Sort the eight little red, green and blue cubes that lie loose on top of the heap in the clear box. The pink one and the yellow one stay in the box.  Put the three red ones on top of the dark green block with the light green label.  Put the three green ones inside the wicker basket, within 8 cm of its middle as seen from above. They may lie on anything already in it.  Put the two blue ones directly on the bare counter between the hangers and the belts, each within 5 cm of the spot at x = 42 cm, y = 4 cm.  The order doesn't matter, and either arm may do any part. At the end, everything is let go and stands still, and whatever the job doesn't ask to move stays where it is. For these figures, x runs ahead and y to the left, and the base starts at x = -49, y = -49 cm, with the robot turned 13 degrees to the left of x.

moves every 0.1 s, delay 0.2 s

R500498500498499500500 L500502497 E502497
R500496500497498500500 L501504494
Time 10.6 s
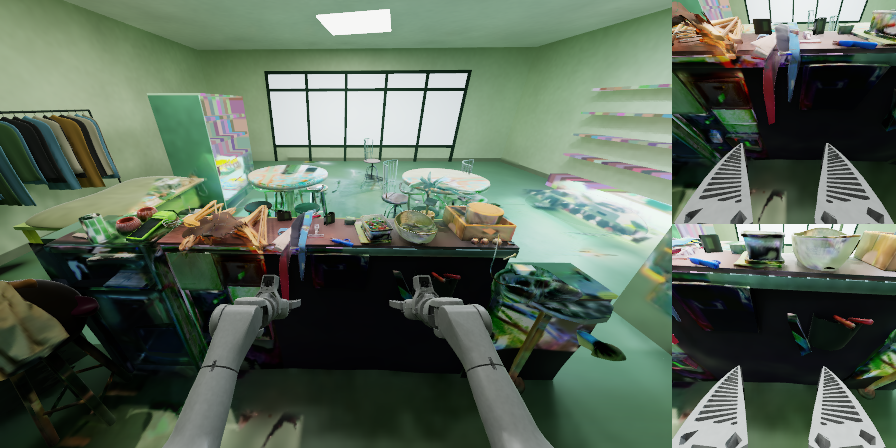C528 R566667408502566575600498500119e555605263 L449664407499566575600502500119e438605261 E500527

R503488500494495500500 L501509486
R505484497492493500500 L502512479
R516477494489492499500 L502517471
R522475490487491499500 L503520467
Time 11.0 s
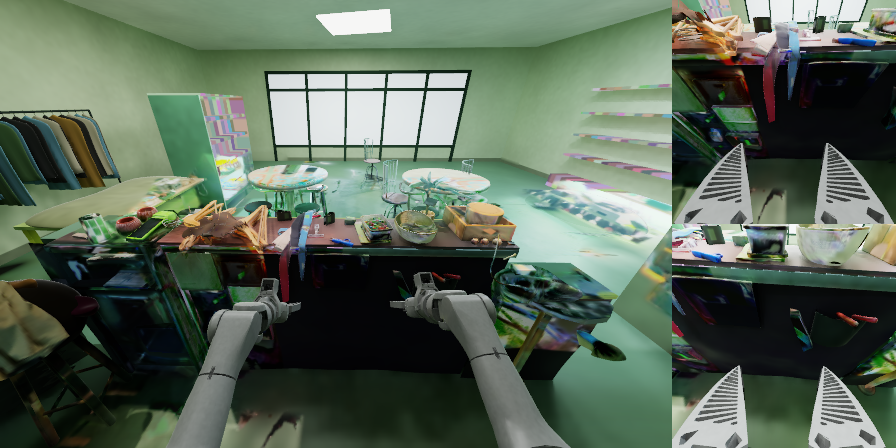C528 R567664407498572569600498505119e560603268 L450667402499566575600502500119e438606256 E500527

R535470485486490498500 L503523463
R525479493492494498500 L502515476
R541478484488493496500e597454526 L501516475
R555471476484490494500e609428531 L502517470
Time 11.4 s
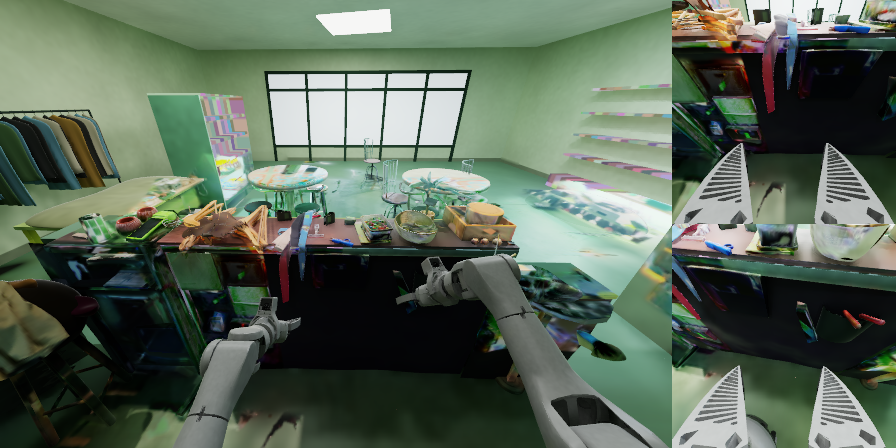C528 R570658403489581558598501517119e579597279 L451674390499566575600502500119e439607244 E500527

R569464471481488493500e605410534 L502523461
R585456470480489491500e592398533 L502524460
R594448477482492490500e568398529 L502524460
R582444486486493491500e540412524 L503524460
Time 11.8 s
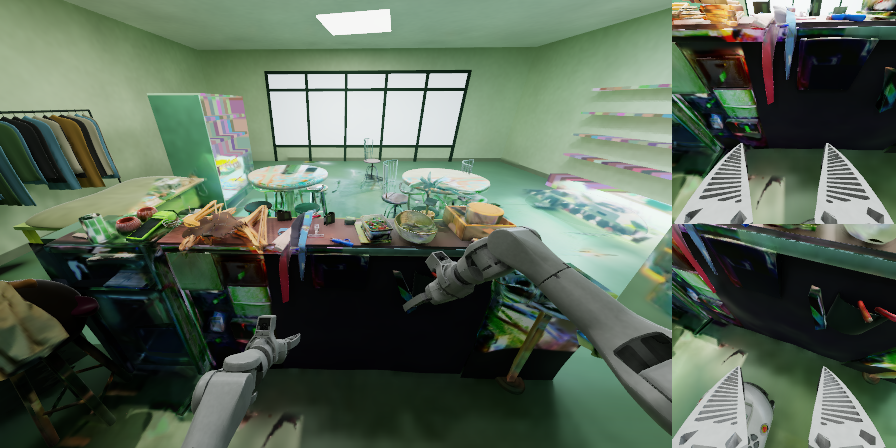C528 R580654391485592535593501536119e604578288 L452681378499566575600501500119e439606233 E500527

R567444490488492493500e522427521 L502523460
R556445492490491493500e513438516 L502524460
R549448491490490494500e507447513 L502524459
R544449493493490495500 L503524459
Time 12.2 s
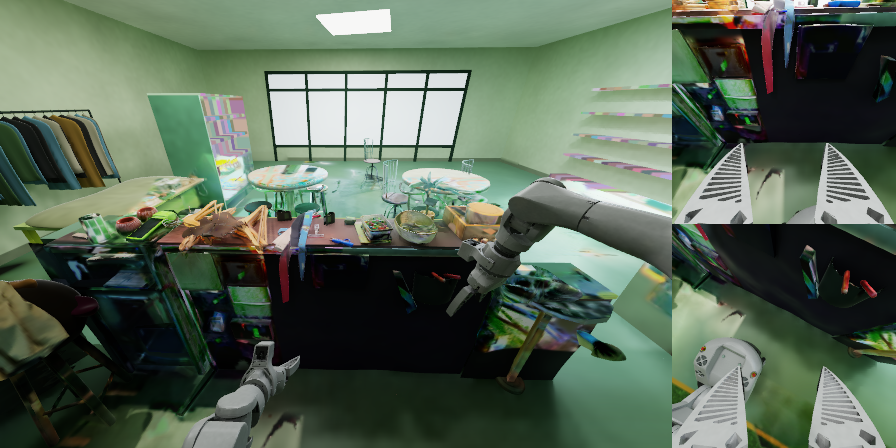C528 R605642379493599511588501548119e618551295 L453689364499566576600501500119e439604221 E500527

R540455492495489495500 L503524459
R539461489497489497500 L502524459
R539464486499489498500 L502524460
R539467484500490499500e517475476 L502523461
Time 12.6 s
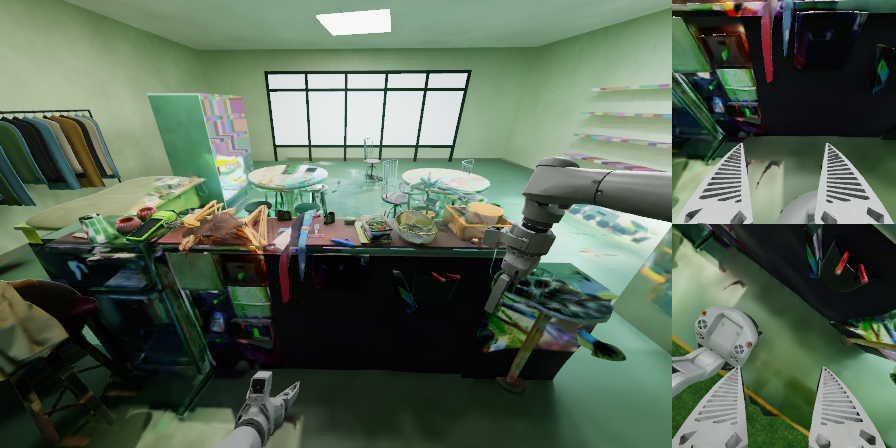C528 R622627373499600500580501561119e622536294 L454698349499566575600501500119e440600211 E500527

R536470483501490500500e516478474 L502521463
R529468492503491501500 L502518468
R526475491502492501500 L502516473
R518484492501495501500 L502511481
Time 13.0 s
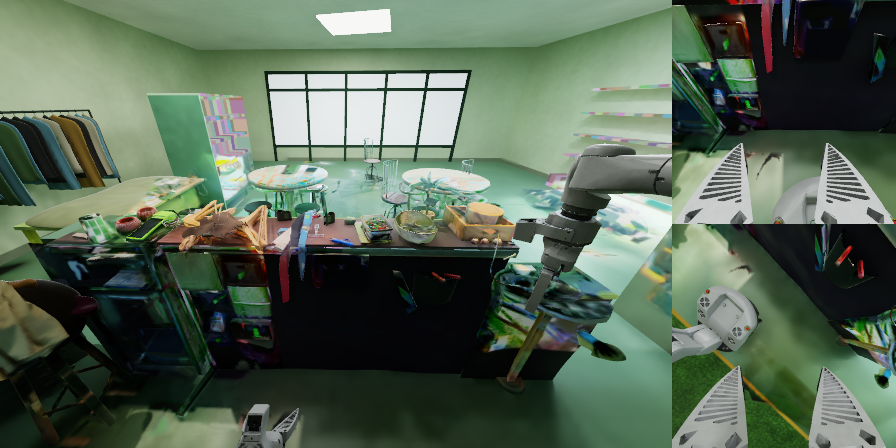C528 R637617365500600499570501571119e627529286 L455706335499566575600501500119e440597205 E500527

R510483501502497501500 L502507487
R503490502 L501503494
R500494503 L501501497
R498498501
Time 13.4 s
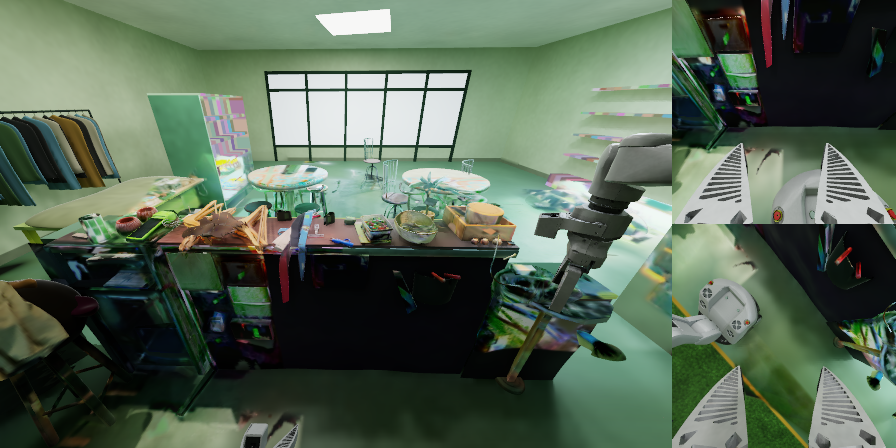C528 R643613362500600499566500575119e629525282 L455709330499566575600502500119e440596203 E500527

hold
hold
R498500499
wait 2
B505501502
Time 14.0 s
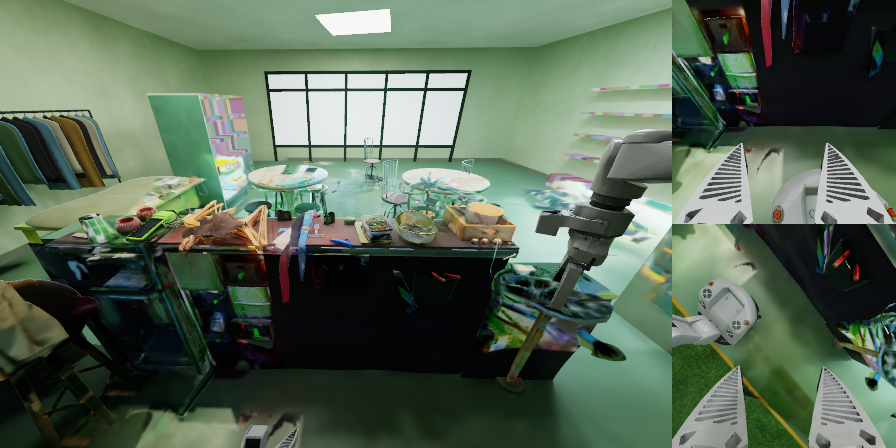C528 R643612363500600499566500575119e629524282 L455709329499566575600502500119e440596203 E500527

B510503503
B514504504
B518505504
B520506504
B521507504
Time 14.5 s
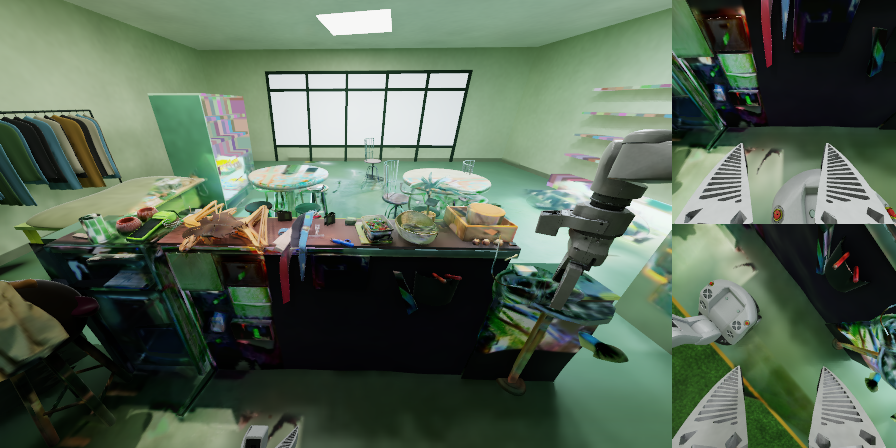C528 R642612364500600499566501575119e629524283 L455709330499566575600502500119e440596203 E500527

B521507504
B521507504
B521507505
B521507505
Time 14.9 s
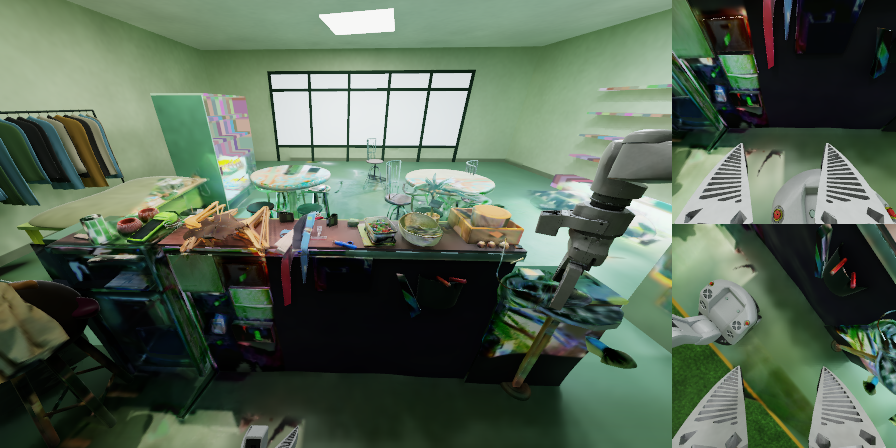C527 R642610365500600499567501574119e628522284 L454706333499566575600502499119e438593206 E500527

B521507504
B521507504
B520507504
B520507505
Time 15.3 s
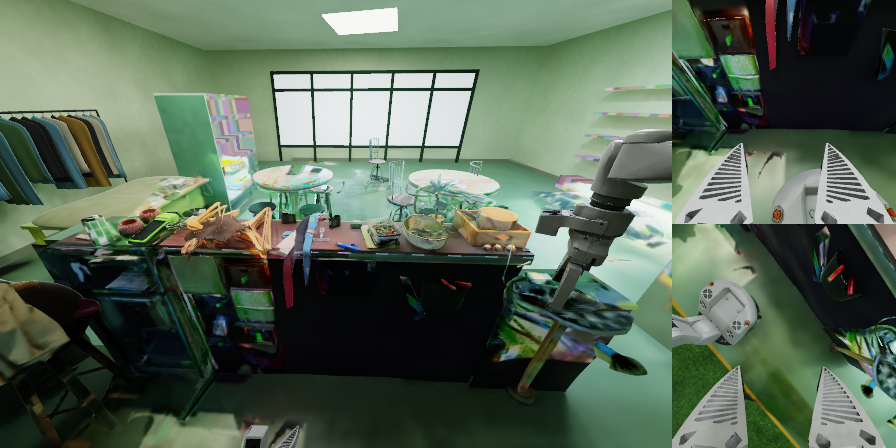C527 R642611364500600499567501575119e628523284 L454708332499566575600502499119e438595205 E500527

B520507505
B521507505
B521507504
B521507504
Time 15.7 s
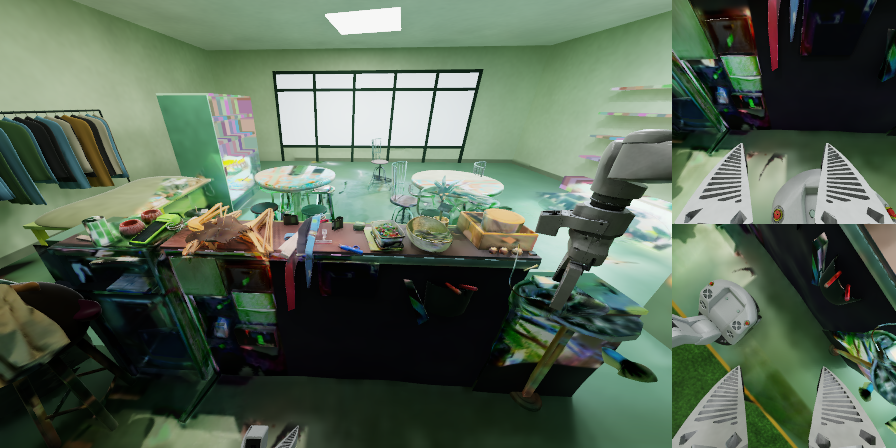C527 R643612365500600499567501574119e629524285 L455708333499566575600502499119e439596207 E500527

B521507504
B521507504
B521507504
B521507505
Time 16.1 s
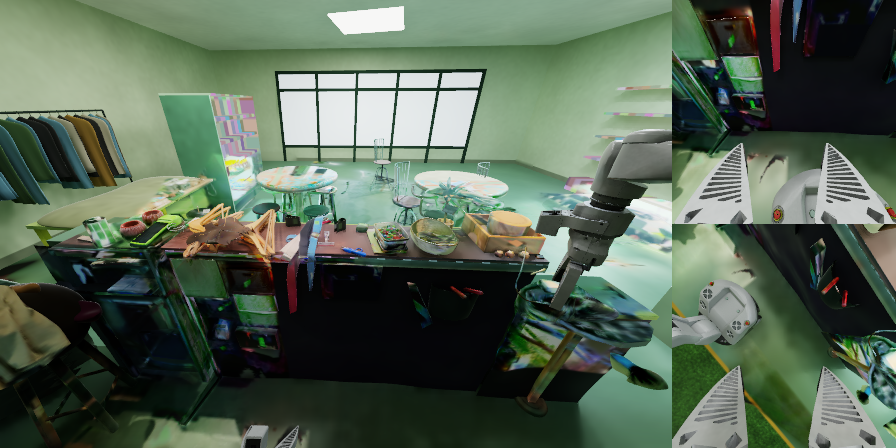C527 R644609363500600499567501574119e629521282 L456706331500566575600502499119e439593204 E500527

B521507505
B521507505
B521507505
B521508504
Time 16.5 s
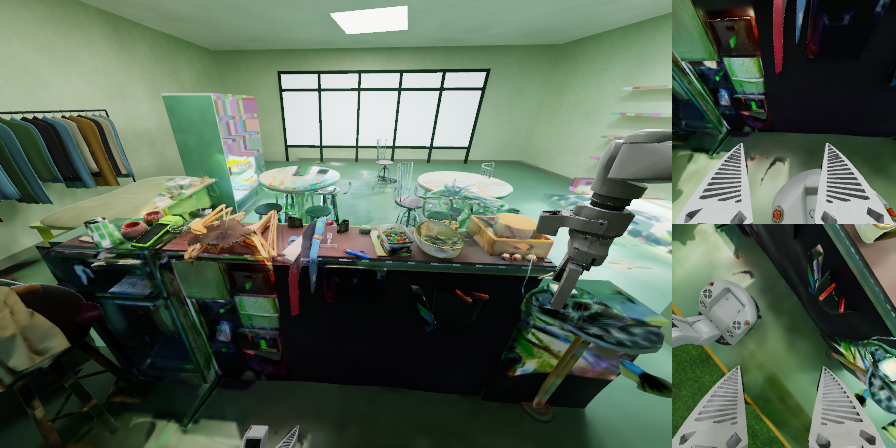C527 R644612367500600499566501575119e631524287 L457709334499566575600502500119e442596207 E500527

B521508504
B520508504
B521507504
B520507504
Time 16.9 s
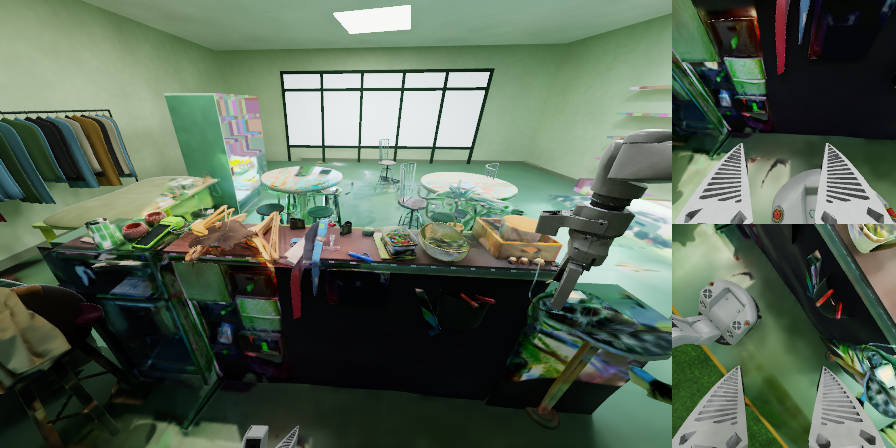C528 R646612361500600499567501574119e632524280 L458708329499566575600502499119e442596202 E500527

B521507505
B521507505
B521507504
B521507504
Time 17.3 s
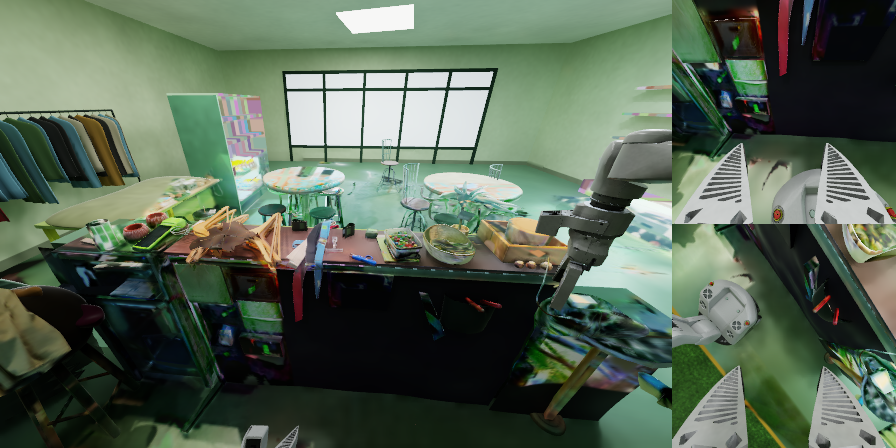C527 R642612366500600499567501575119e628524286 L454709334499566575600502499119e438596208 E500527

B521507504
B521507504
B521507505
B521507505
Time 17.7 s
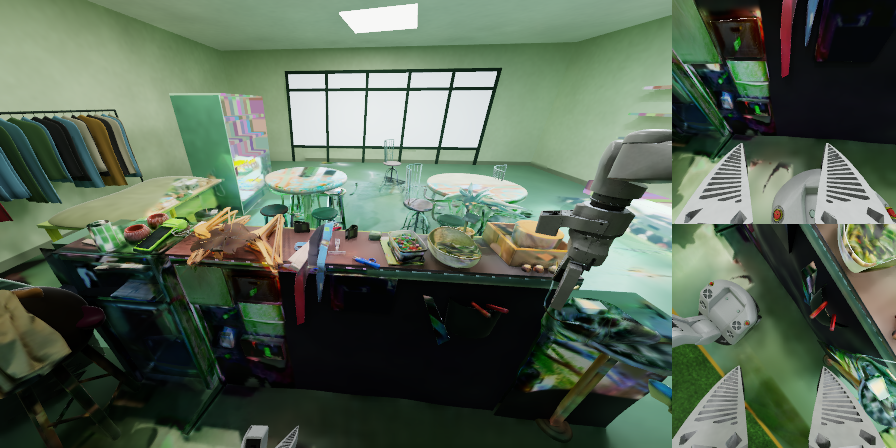C527 R642610368500600499566501575119e628522287 L454707334499566575600502500119e439594208 E500527

B521507505
B521507504
B520507504
B520507504
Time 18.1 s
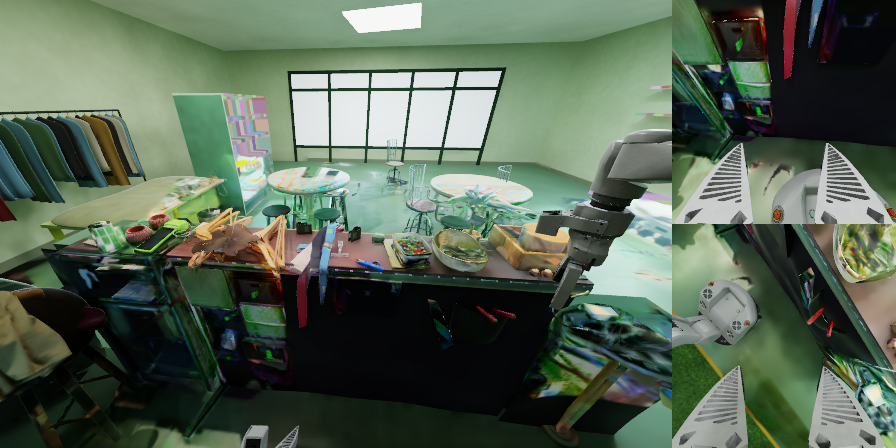C527 R644608368500600499566501575119e631520288 L457705336499566575600502500119e441592209 E500527

B520507504
B521507505
B521507505
B521507504
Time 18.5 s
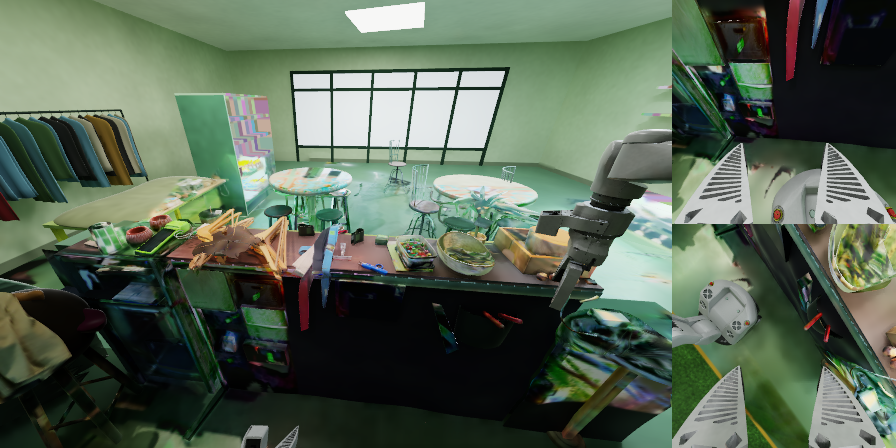C527 R644614361500600499566501575119e630526280 L456711327499566575600502500119e441598200 E500527

B521507504
B521507504
B521507505
B521507505
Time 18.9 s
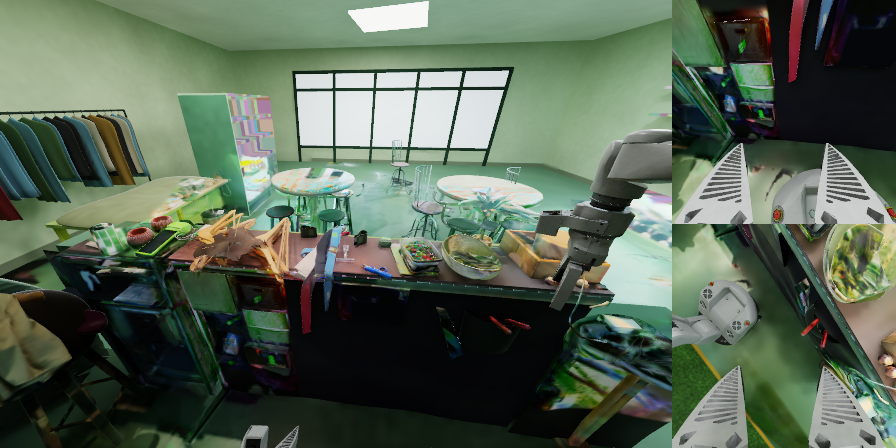C528 R644612368500600499566501575119e630523288 L456708335499566575600502500119e441595209 E500527

B521507505
B521507504
B521507504
B521507504
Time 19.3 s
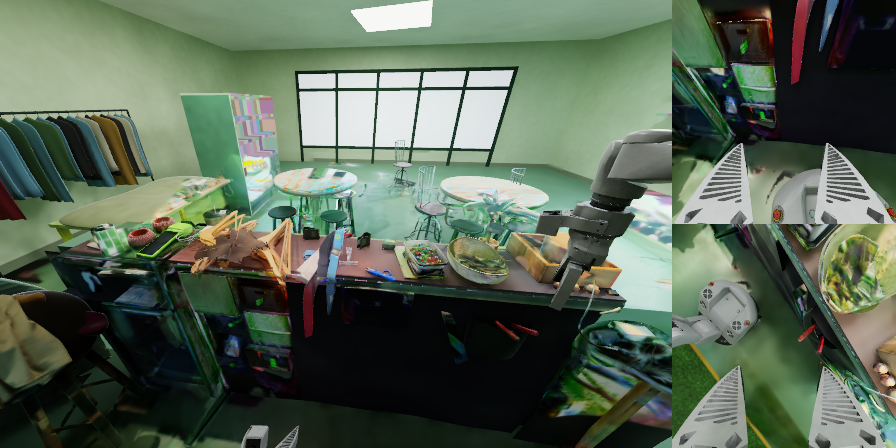C528 R644611365500600499566501575119e630523284 L456708332499566575600502500119e441595205 E500527

B521507505
B521507505
B521507504
B521507504
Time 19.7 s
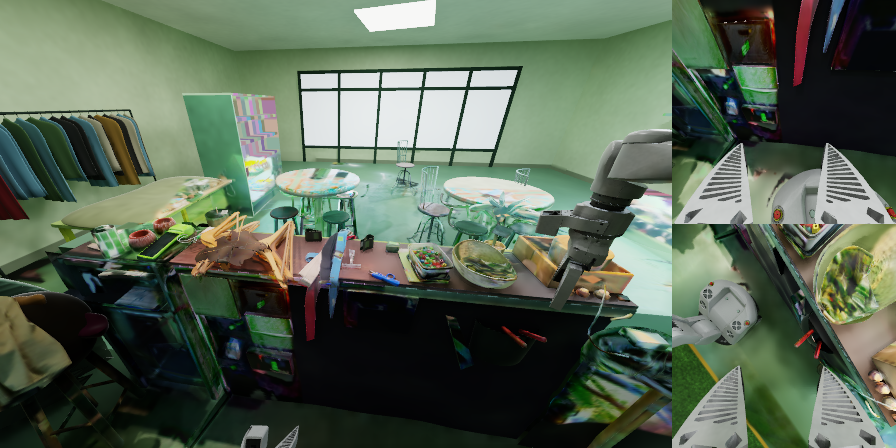C527 R644612366500600499567501575119e630524285 L456708334499566575600502499119e440596207 E500527

B521507504
B521507504
B521507505
B521507505
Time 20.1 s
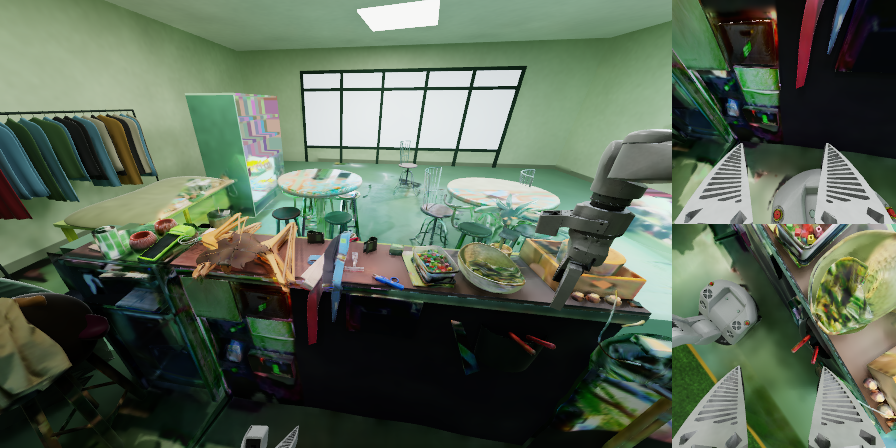C527 R645611367500600499566501575119e633523287 L458708333498566575600502501119e444595206 E500527

B521507504
B521507504
B520507504
B520507504
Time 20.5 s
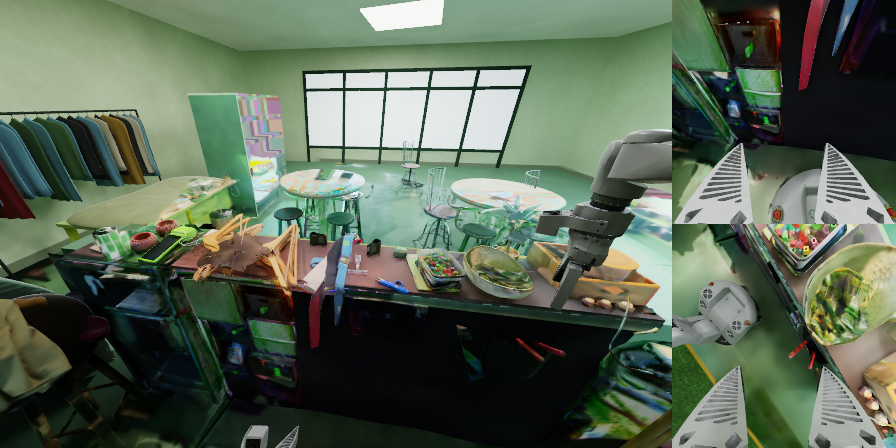C527 R643609367500600499565501576119e630521287 L456706332498566575600502501119e442593205 E500527

B520507505
B521507505
B521507505
B521507504
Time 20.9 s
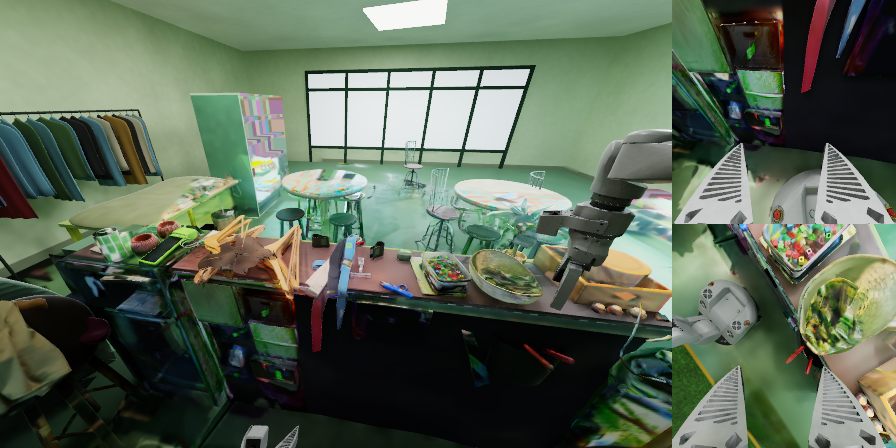C527 R641610363500600499567501574119e627522283 L453707333500566575600502498119e436594206 E500527

B521507504
B521507504
B521507504
B521507505
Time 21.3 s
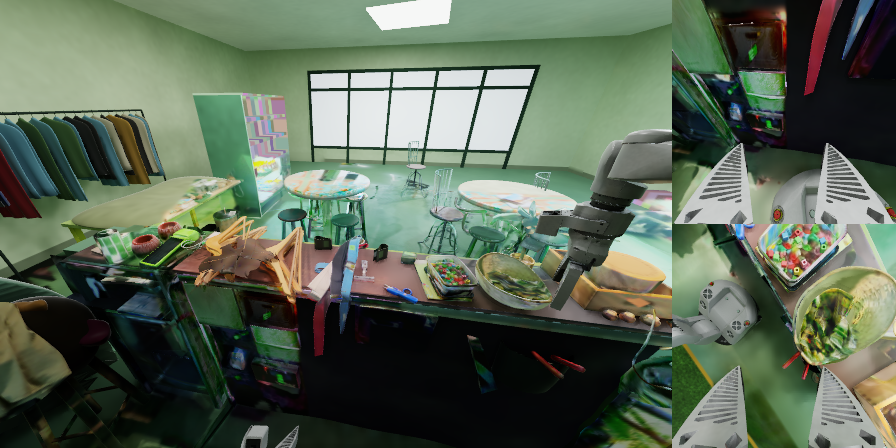C527 R643611366500600499566501575119e630523285 L456708332499566575600502500119e441595205 E500527

B521507505
B521507505
B521507504
B521507504
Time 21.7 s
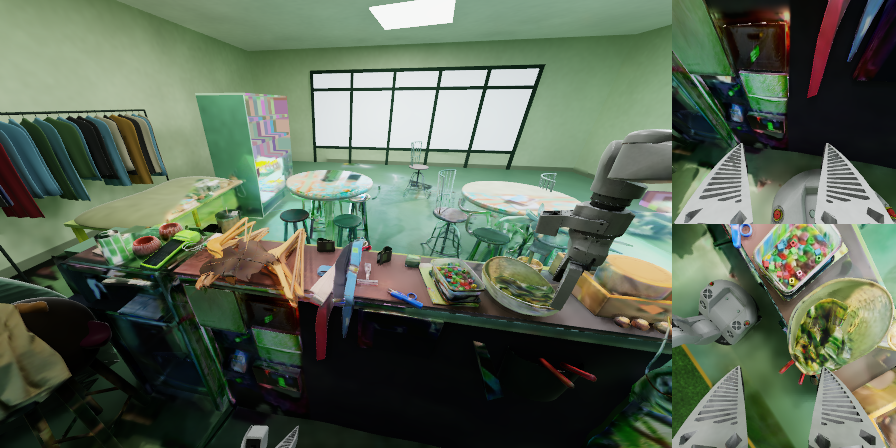C527 R642608369500600499566501575119e628520288 L454704336499566575600502499119e438592210 E500527

B521507504
B521507504
B521507505
B521507505
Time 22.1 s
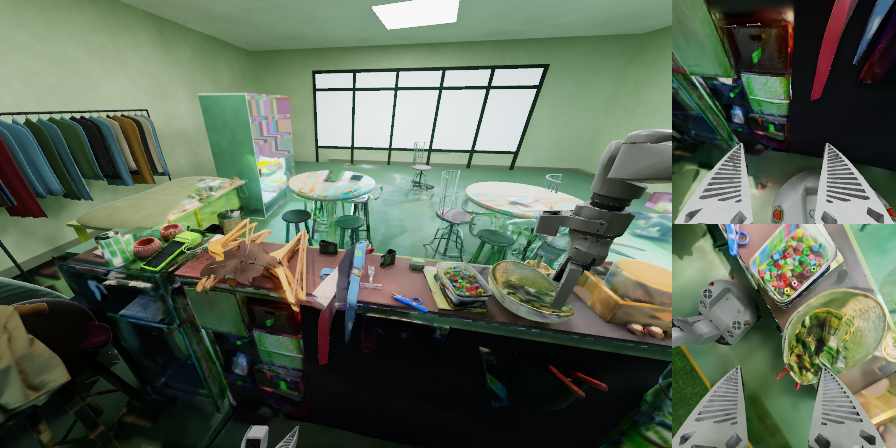C528 R645615366500600499566501575119e632527285 L457712332498566575600502500119e443599205 E500527

B521507505
B521507504
B521507504
B521507504
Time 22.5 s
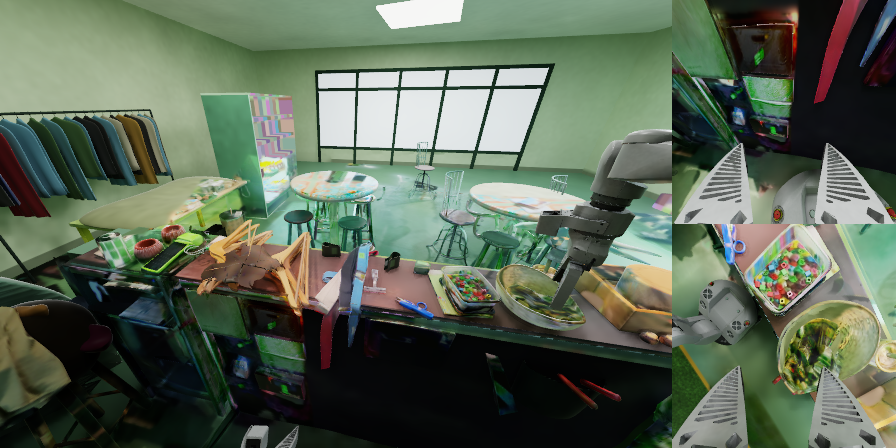C528 R640615365500600499567501574119e625527284 L452712333500566575600502499119e435599207 E500527

B521506504
B521506505
B521507505
B521507504
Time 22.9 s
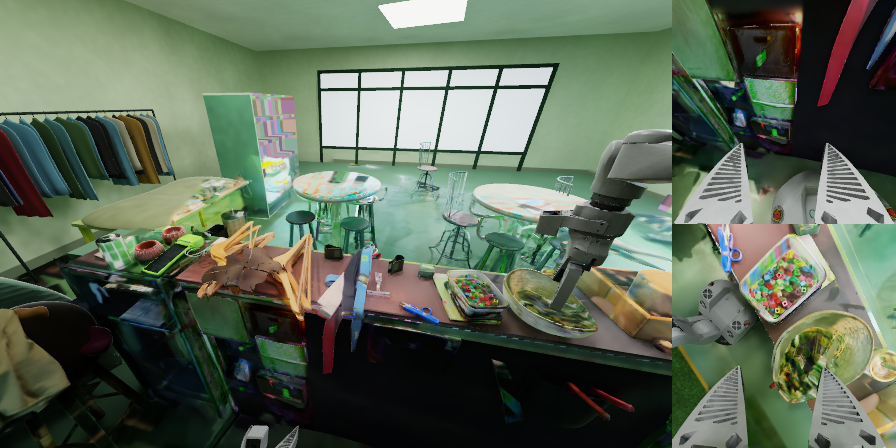C528 R639612364500600499565501576119e627524283 L453709327498566575600502502119e440596200 E500527

B521507504
B521507504
B521507504
B521507505
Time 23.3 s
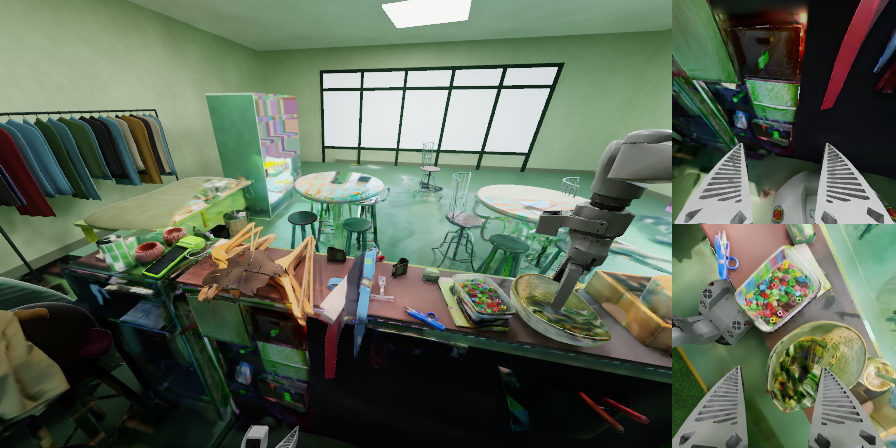C527 R642611364500600499566501575119e629523284 L455708330499566575600502500119e440595203 E500527

B521507505
B521507504
B521507504
B521507504
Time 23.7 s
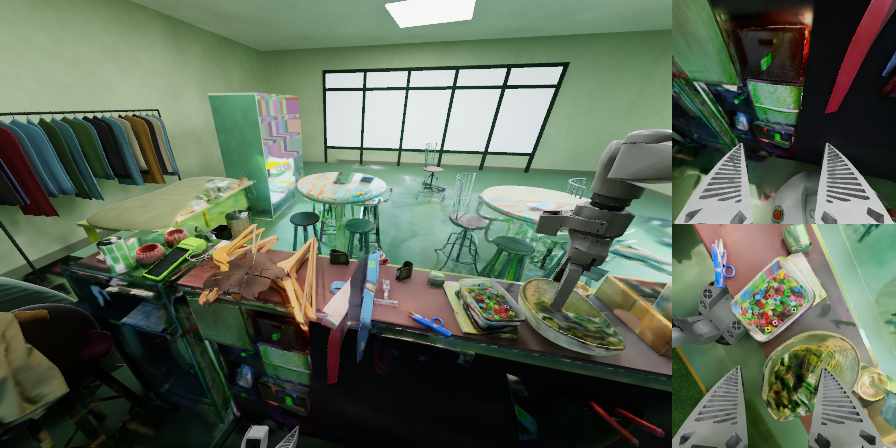C528 R638611363500600499567501574119e623523283 L450708332500566575600502499119e433595206 E500527

B521507504
B516505503
B511504502
B506502502
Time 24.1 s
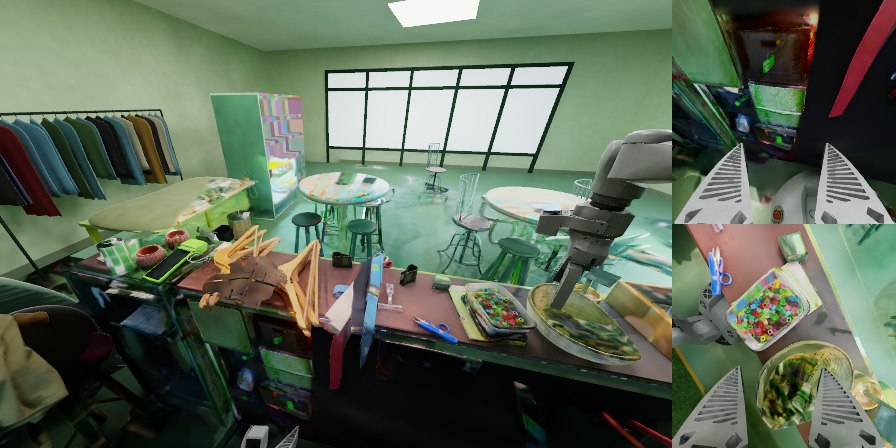C527 R643612366500600499566501575119e629524285 L455708333499566575600502500119e440596206 E500527

hold
hold
hold
hold
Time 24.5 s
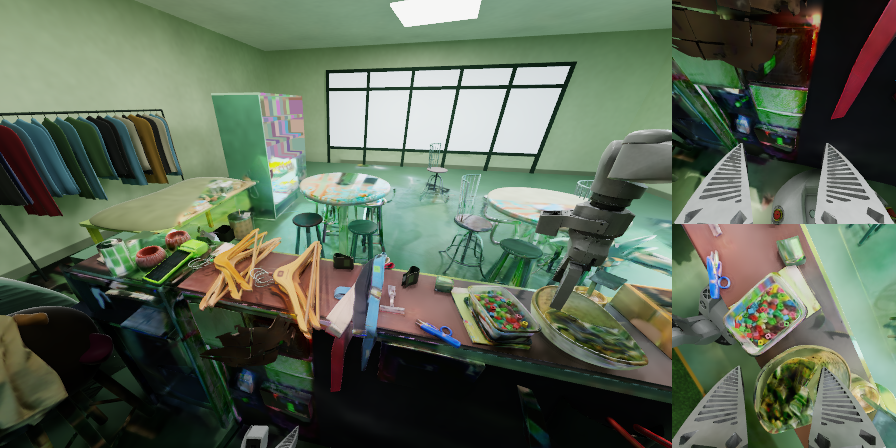C528 R643614363500600499567501575119e629526282 L456711331499566575600502499119e440598204 E500527

hold
hold
hold
hold
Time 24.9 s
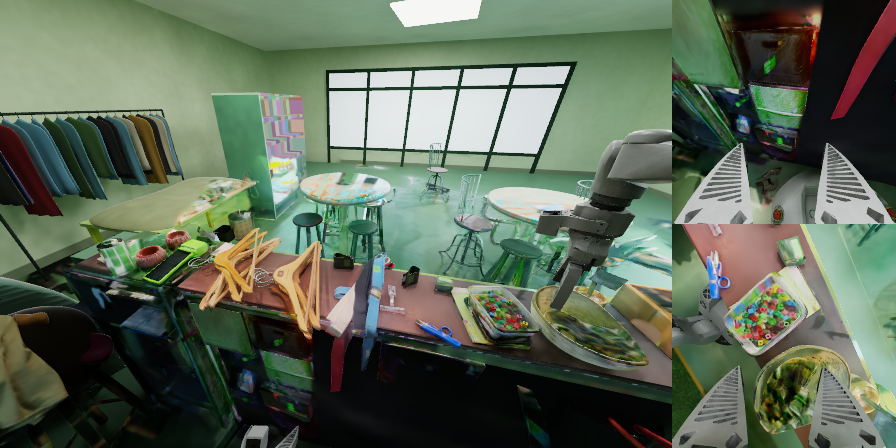C528 R643614363500600499567501575119e629526282 L456711331499566575600502499119e440598204 E500527

hold
hold
hold
R493504503500496500460
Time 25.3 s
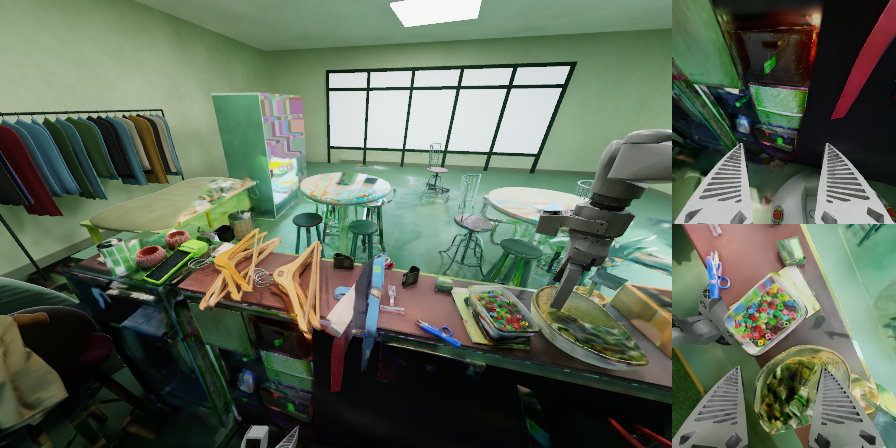C528 R643614363500600499567501575119e629526282 L456711331499566575600502499119e440598204 E500527

R486508505501491500460
R472517510501482500460
R462523512500475500460e497496507
R457525513500472499460e495493512
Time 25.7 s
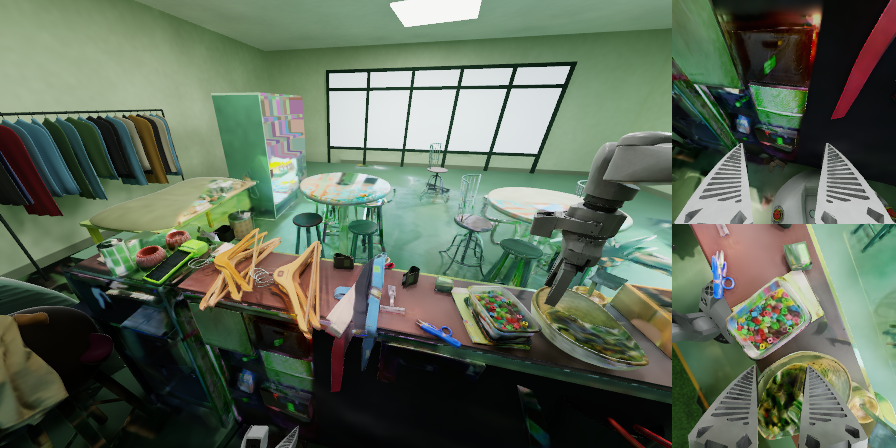C528 R638617365500600500557500582067e629526283 L456711331499566575600502499119e440598204 E500527

R455519518501472499484
R464515515501478500500
R475514507500485500500
R489508504500492500500
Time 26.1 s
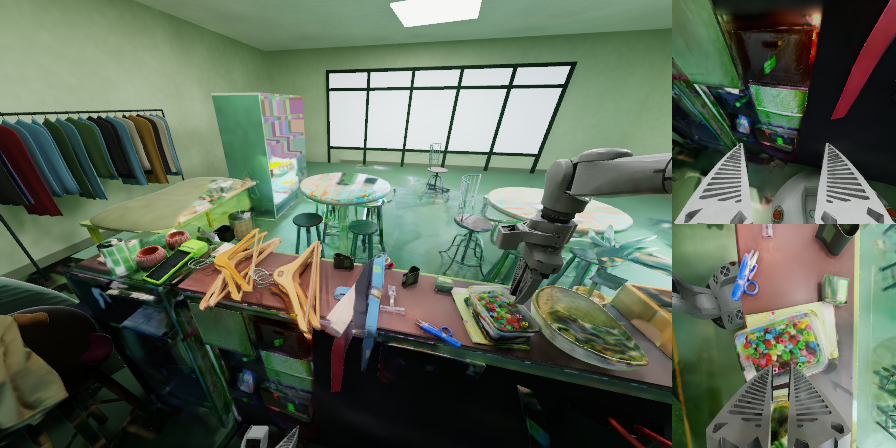C528 R622626370500600500524500597026e628525286 L456711331499566575600502499119e440598204 E500527

R497503502500497500500e498496504
R501501502e499496503
R499498504
R499498504
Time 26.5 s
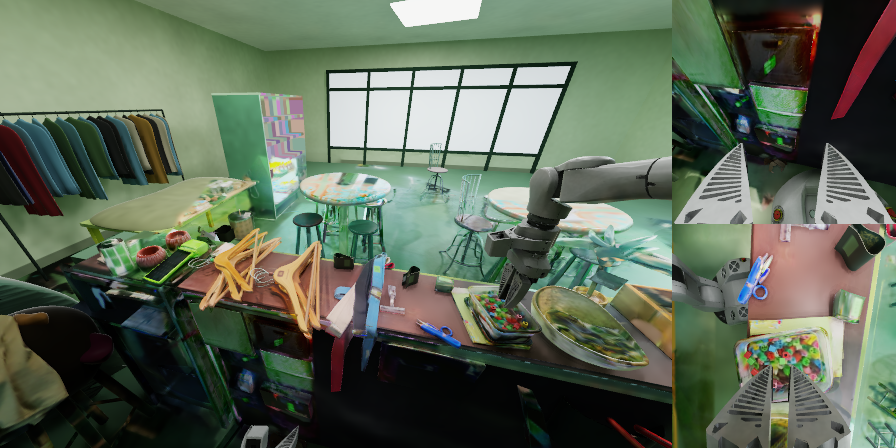C528 R619628370500600500518500598026e627525288 L456711331499566575600502499119e440598204 E500527

R499499503
hold
hold
hold
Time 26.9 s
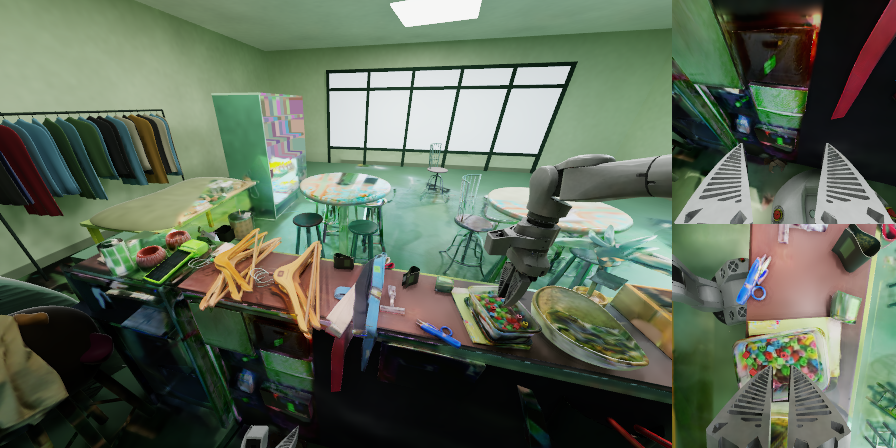C528 R619627371500600500518500598026e627524288 L456711331499566575600502499119e440598204 E500527

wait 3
R500503500500501500500
R500506500500502500500
R500513499499503500500
R501517499499504500500
R501516499
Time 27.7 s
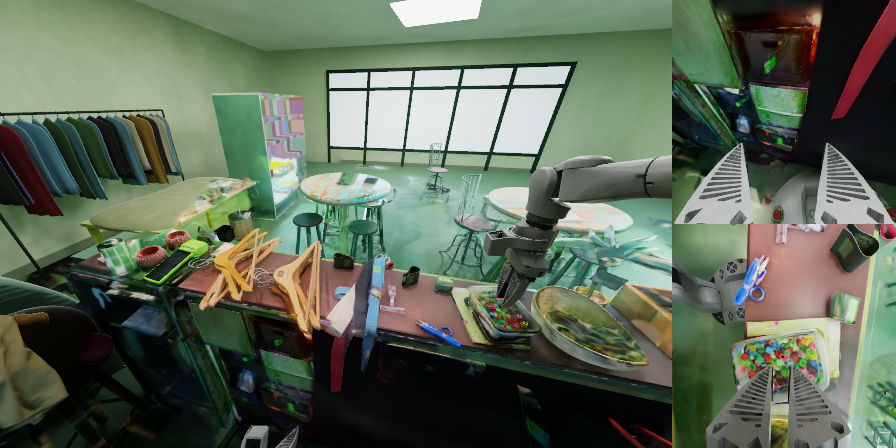C528 R619630371500600500520500598026e627525288 L456711331499566575600502499119e440598204 E500527

R501513499e498497504
R500509499e498495504
R500503504
R500503503
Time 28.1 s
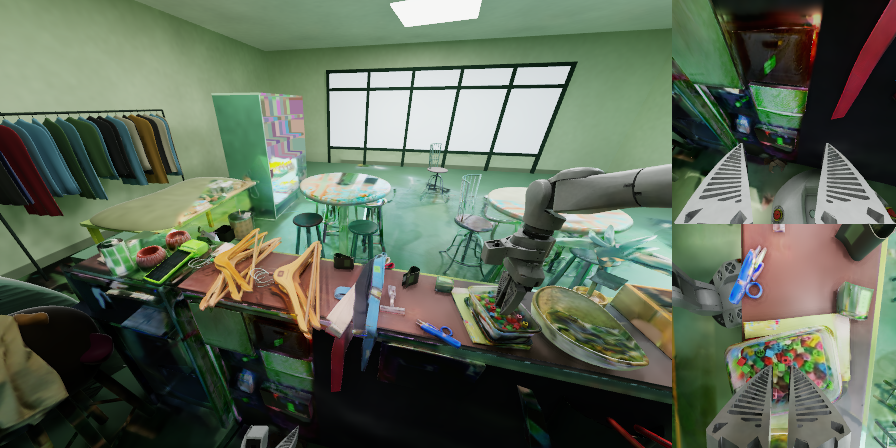C528 R619635370500600499523501597026e626525290 L456711331499566575600502499119e440598204 E500527

R500506500
R500506499
R500504499
R500502499500500500474
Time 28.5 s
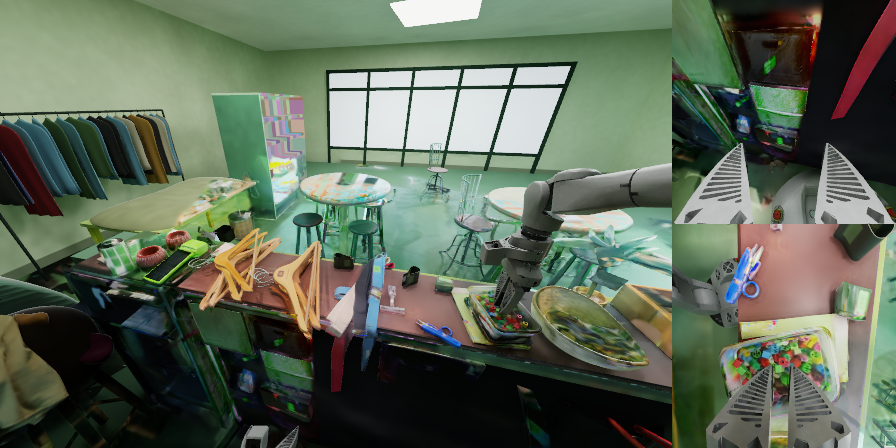C528 R619637371500600500522500597026e626525290 L456711331499566575600502499119e440598204 E500527

R499501500500500500474
R500501499500500500492e499496502
R500501499500500500492
R500500500500500500492
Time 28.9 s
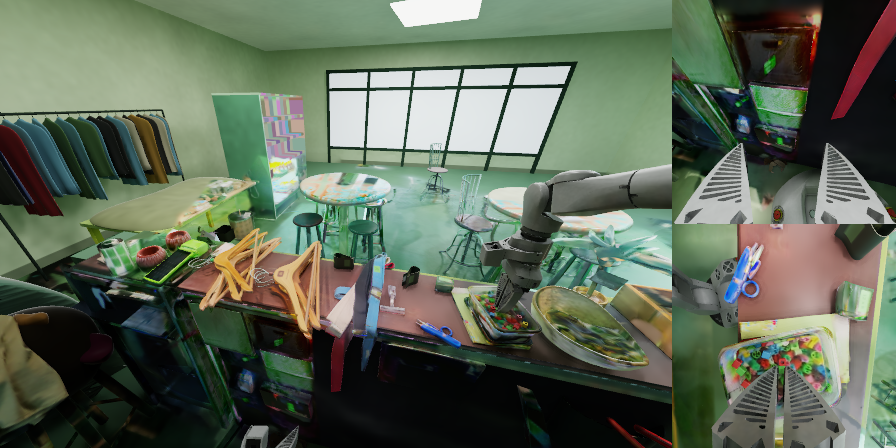C528 R619637371500600500523500597008e625525290 L456711331499566575600502499119e440598204 E500527

R500496500
R500491499
R500482499
R501476500
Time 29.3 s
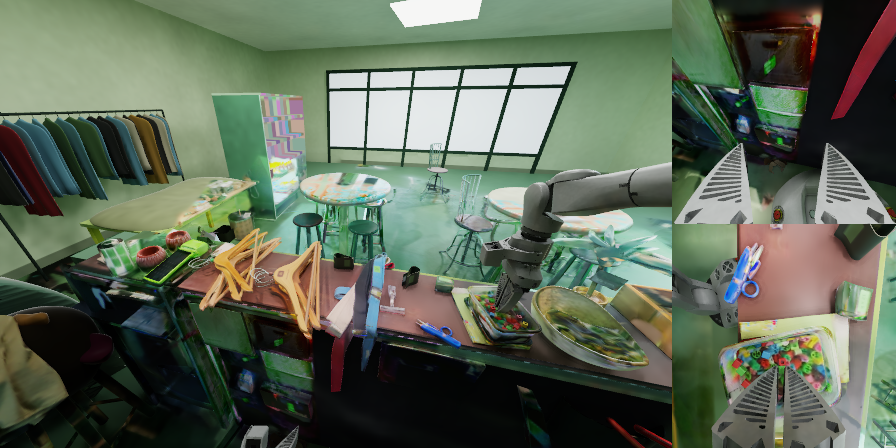C528 R619636371500600500522500597008e625523290 L456711331499566575600502499119e440598204 E500527

R503478501
R503484501
R503492500
R503496500e499494501
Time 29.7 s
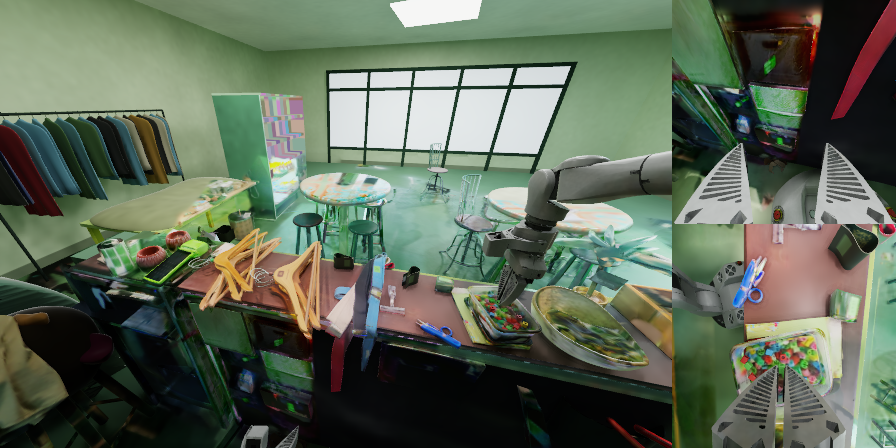C528 R618628371499600500522500597008e626521289 L456711331499566575600502499119e440598204 E500527

R503499499e499495502
R500497504
R500498503
hold
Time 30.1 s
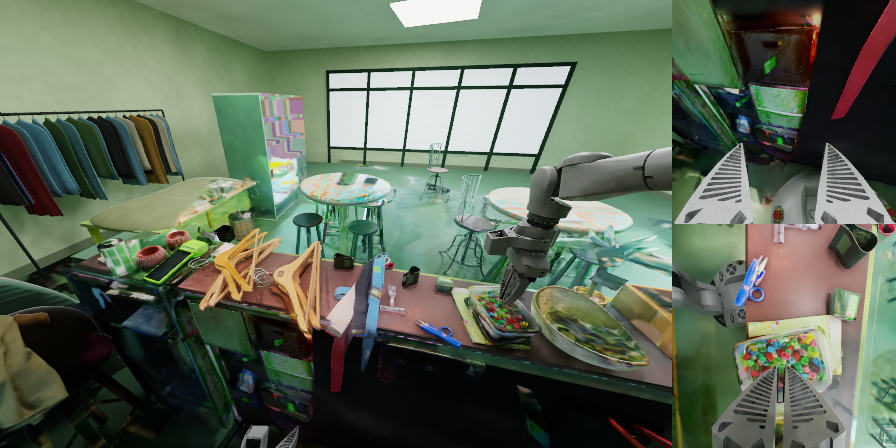C528 R619628371500600500523500597008e626519289 L456711331499566575600502499119e440598204 E500527

hold
R506498499
R511496497
R526496491
R536495488499501499492
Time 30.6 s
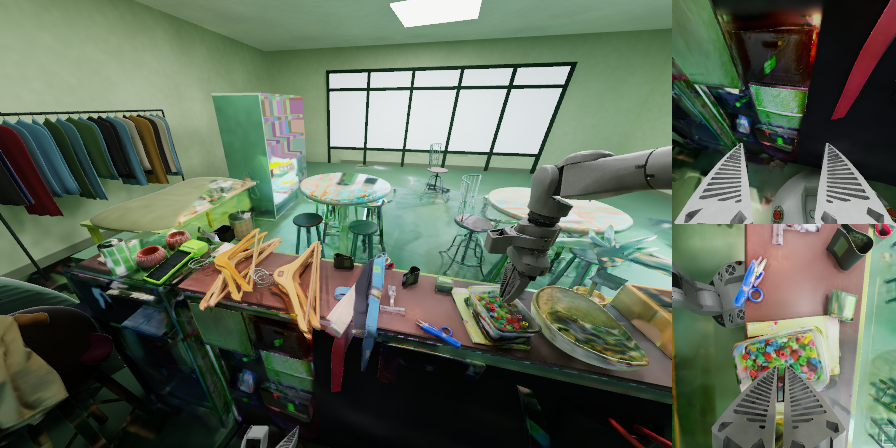C528 R621627370500600501522500597008e627519288 L456711331499566575600502499119e440598204 E500527

R547497484500503499492
R552499483
R555500481500503500492e506502486
R555500481499503500492e504502491
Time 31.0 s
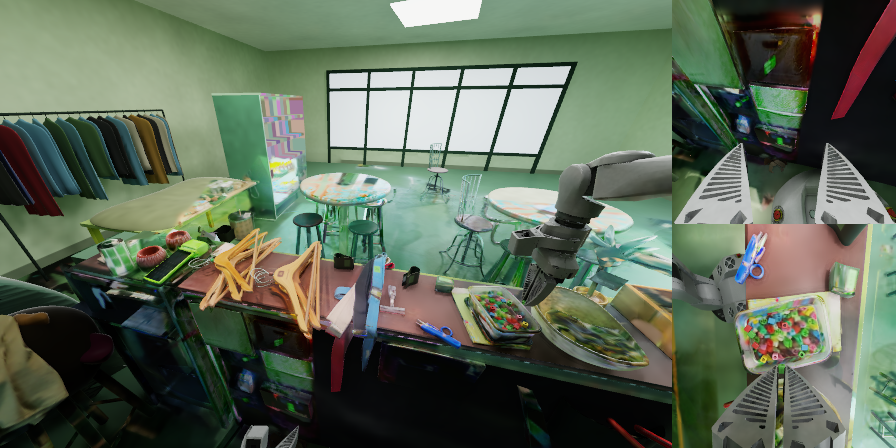C528 R638625365501600501524499597008e629521283 L456711331499566575600502499119e440598204 E500527

R547500488
R541507486500502500492
R531517486
R521522490
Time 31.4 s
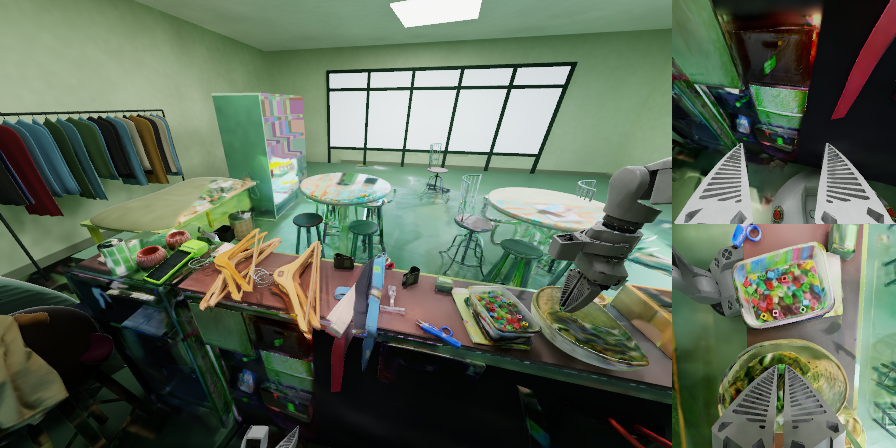C528 R657626359500600501528499596008e630523279 L456711331499566575600502499119e440598204 E500527

R509520494
R503516496
R500508499499500501514
R499504499499500501511
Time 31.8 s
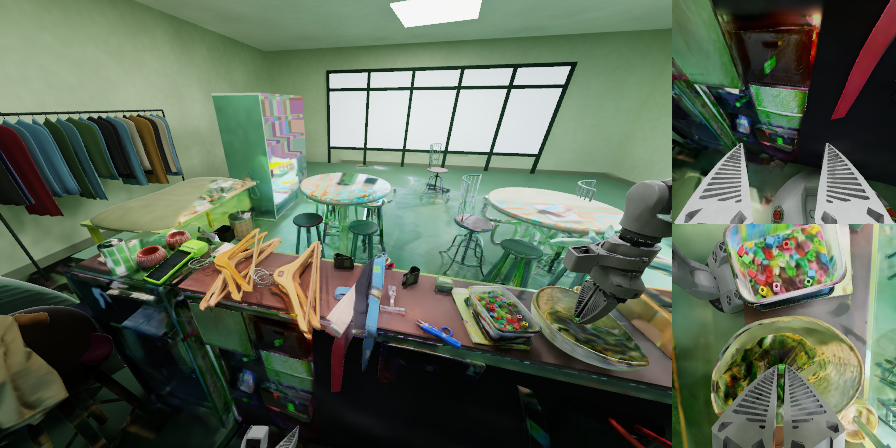C528 R662633357501600500528499596008e630526280 L456711331499566575600502499119e440598204 E500527

R499502498499500500509e500496501
R499502498
R499499502
hold
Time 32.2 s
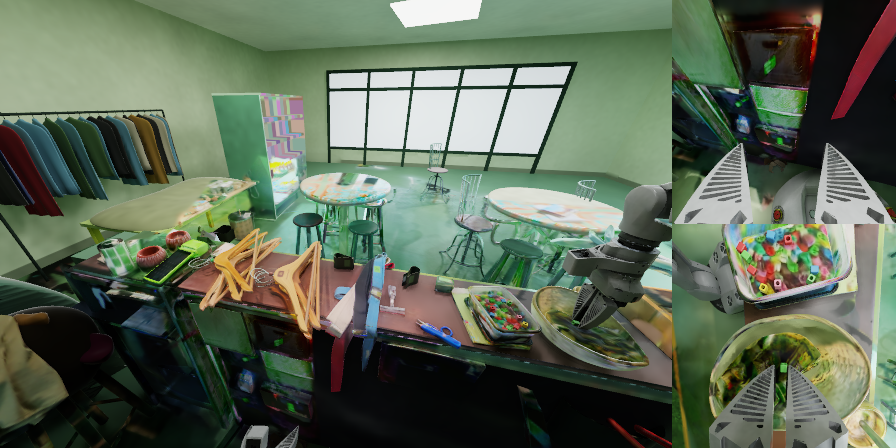C528 R662634356500600499528500596017e630526281 L456711331499566575600502499119e440598204 E500527

hold
hold
hold
hold
hold
